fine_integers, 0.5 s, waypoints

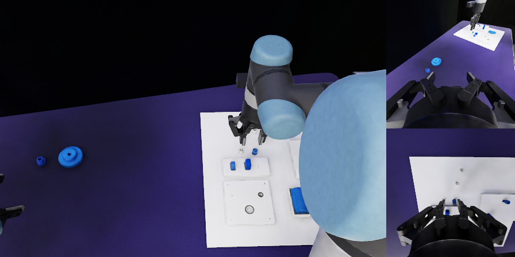R 485 -185 59, -1 0 -100, -15 -99 0, 35. L 398 364 138, 39 -66 -64, -86 -50 0, 85. Camera 7 61 803, 58 -11 -81, -19 -98 0
48513,-18526,5930,31322,-2358,-110,3520,39763,36418,13840,21848,-12535,10201,8481

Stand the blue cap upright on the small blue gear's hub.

47345,-19528,5891,31298,-2612,-80,3534,39751,36433,13795,21834,-12602,10253,8493
